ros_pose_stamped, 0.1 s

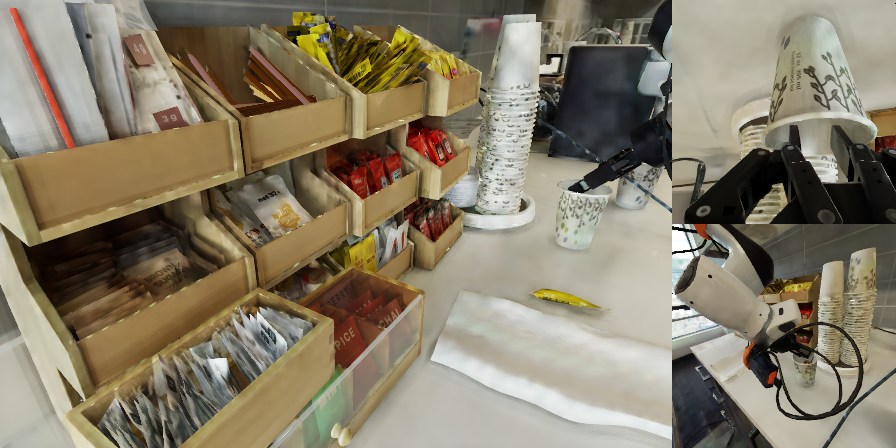R 490 -329 113, 68 -14 -72, 20 98 0, 33. Camera 410 501 375, 56 -71 -42, -79 -61 -2
pose: {position: {x: 0.4898, y: -0.3294, z: 0.1128}, orientation: {x: 0.092, y: 0.923, z: -0.038, w: 0.372}}
gripper: {position: 0.0327}

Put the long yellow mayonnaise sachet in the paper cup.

pose: {position: {x: 0.4824, y: -0.3254, z: 0.1570}, orientation: {x: 0.092, y: 0.925, z: -0.038, w: 0.367}}
gripper: {position: 0.0331}
